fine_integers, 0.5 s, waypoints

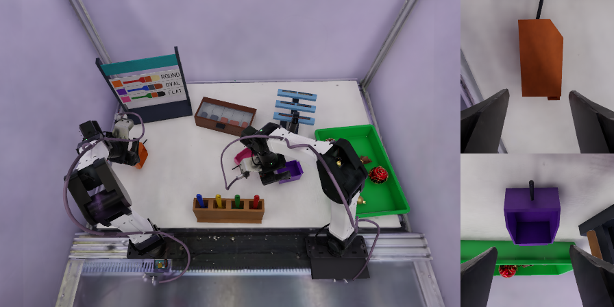R 274 -142 82, 6 -25 -97, 98 22 1, 86. L 328 442 81, 54 -16 -83, -27 -96 1, 72. Camera -157 29 973, 48 2 -88, 0 -100 -3
27416,-14244,8184,18283,22837,-2314,8553,32840,44221,8132,28922,-3981,8857,7226

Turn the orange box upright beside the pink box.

27423,-14239,8190,18285,22834,-2295,8728,34017,43783,6077,28985,-3886,8910,7172
